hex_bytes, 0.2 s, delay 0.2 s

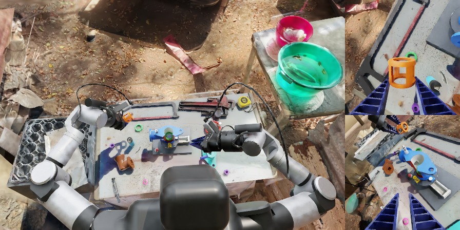R 74 968 338, -83 52 21, 47 44 77, 20. L -262 1036 486, 32 87 37, 56 15 -82, 45. Camera 1204, -1 90 44, 100 2 0

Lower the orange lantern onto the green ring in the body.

8657BA8338307A777DD268B184078F7C187D81EB0F
